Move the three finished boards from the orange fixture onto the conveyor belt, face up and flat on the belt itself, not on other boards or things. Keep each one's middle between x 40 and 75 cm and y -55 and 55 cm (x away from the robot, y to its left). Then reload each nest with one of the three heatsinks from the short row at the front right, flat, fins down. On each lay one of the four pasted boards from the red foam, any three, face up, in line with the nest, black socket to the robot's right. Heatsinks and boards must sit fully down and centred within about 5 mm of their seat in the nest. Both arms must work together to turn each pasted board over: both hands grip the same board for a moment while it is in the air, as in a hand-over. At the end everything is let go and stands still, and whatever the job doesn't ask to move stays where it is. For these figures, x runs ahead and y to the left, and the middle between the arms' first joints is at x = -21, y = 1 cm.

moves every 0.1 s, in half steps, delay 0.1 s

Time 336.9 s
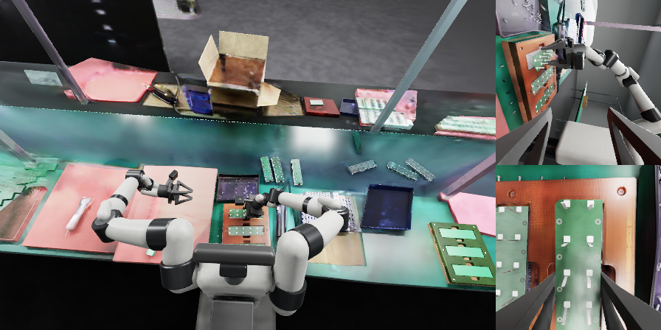C556 R501797375453588489494510599053e573698330 L441756378598517496517402507062e394695319

hold
R497500497
R497500497
R493504499511502491500
R491506499525504483500
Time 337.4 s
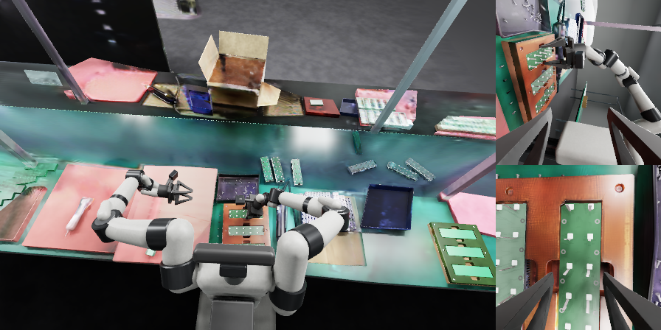C556 R502798376455589493497507600053e573698330 L441756378598517496517402507062e394695319

R489506494517502489500
R488504496
R498504501
R503504503
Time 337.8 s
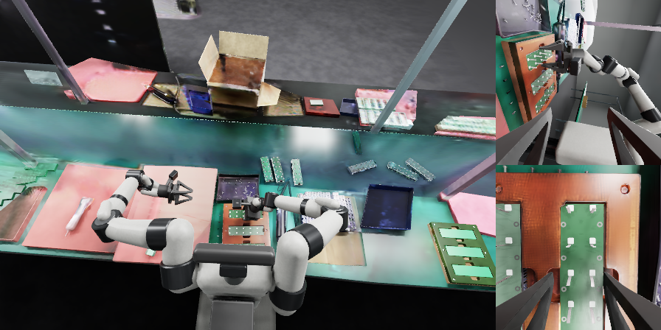C556 R500799374459591498496501600053e573698331 L441756378598517496517402507062e394695319

R503502507502500499485
R502502510502500499485
R499500509502500499505
R500500504499500498509
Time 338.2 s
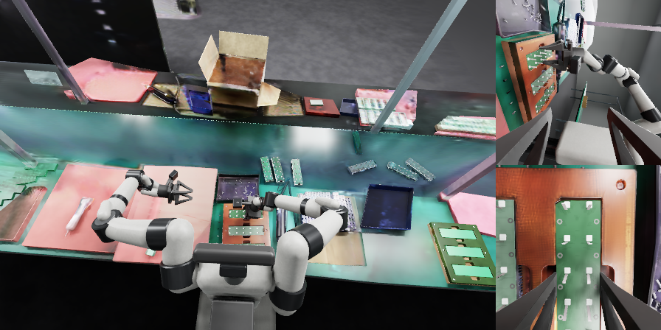C556 R500799375459591499497500600047e573698331 L441756378598517496517402507062e394695319

R500500504500500500507
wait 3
R499488503
R501476502
R500450500
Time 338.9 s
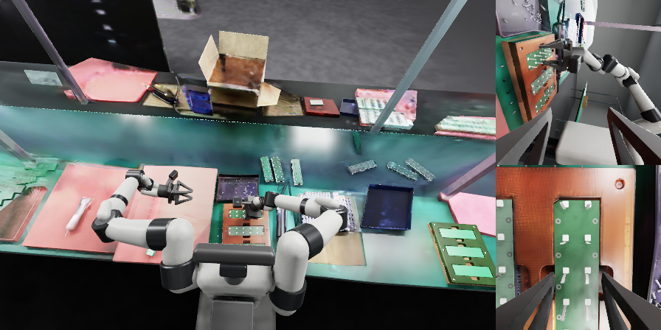C556 R500798375459591499496500600051e573696331 L441756378598517496517402507062e394695319

R497424499
R500414500
R504414500
R504436500
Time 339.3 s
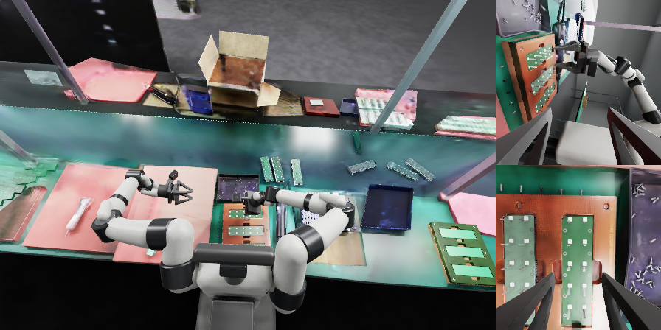C556 R500782375459591498496500600051e575688329 L441756378598517496517402507062e394695319

R503458501
R502482495
R499496492
R500502494
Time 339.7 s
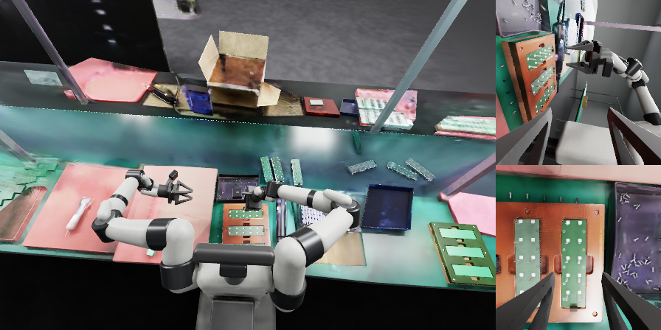C556 R500777376459591500496498600051e576683328 L441756378598517496517402507062e394695319

R500502494
R501500493
R500500494
R498500494
R498500496
hold
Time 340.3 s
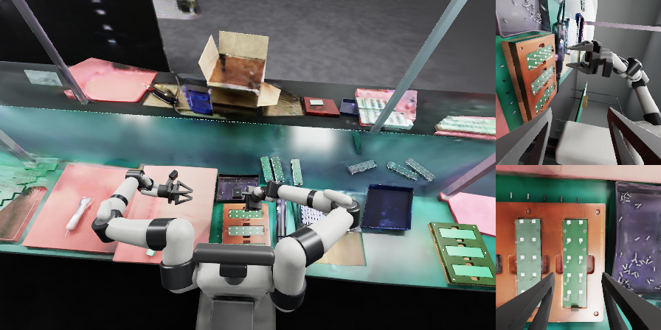C556 R500777376459591499496499600051e577683328 L441756378598517496517402507062e394695319

hold
hold
hold
hold
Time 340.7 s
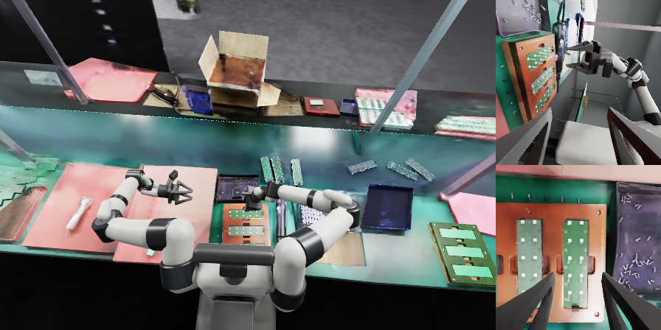C556 R500777376459591499496499600051e577683328 L441756378598517496517402507062e394695319

hold
hold
hold
hold
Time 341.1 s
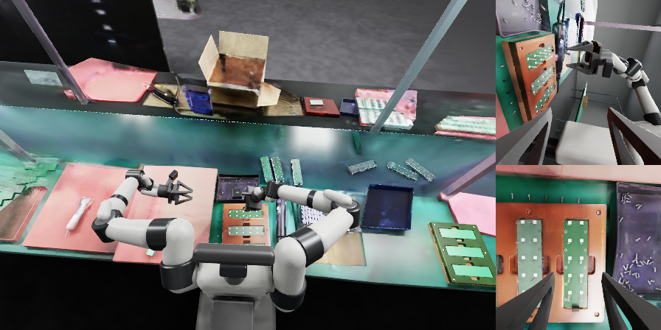C556 R500777376459591499496499600051e577683328 L441756378598517496517402507062e394695319

hold
hold
hold
hold
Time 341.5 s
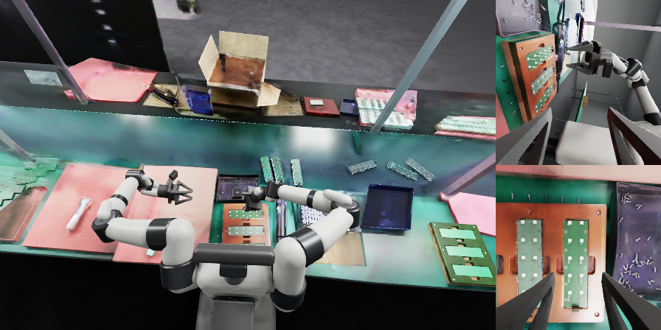C556 R500777376459591499496499600051e577683328 L441756378598517496517402507062e394695319

done
